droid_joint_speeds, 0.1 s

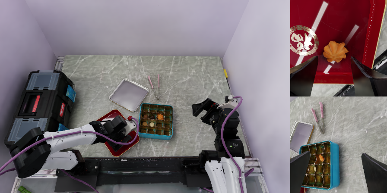R joints -2 23 33 -32 -5 30, 221 -280 216, 92 6 -38, -14 -86 -49, 89. L joints -55 71 30 -27 -1 -1, 127 126 30, 23 -31 -92, -80 -60 0, 59. Camera -172 13 979, 52 -3 -86, -1 -100 3

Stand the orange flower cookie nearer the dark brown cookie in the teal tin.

[0.00, 0.00, 0.00, 0.00, 0.00, 0.00, 0.00, -0.02, 0.22, 0.09, -0.03, -0.02, -0.01, 0.33]
